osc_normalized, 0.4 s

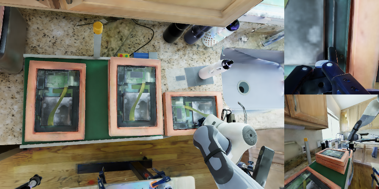R 378 -315 38, 0 1 -100, -100 0 0, 53. Camera 452 199 934, 13 -25 -96, -4 -97 24

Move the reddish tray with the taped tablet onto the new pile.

[-0.004, 0.000, 0.004, 0.000, 0.000, 0.000, -0.23]
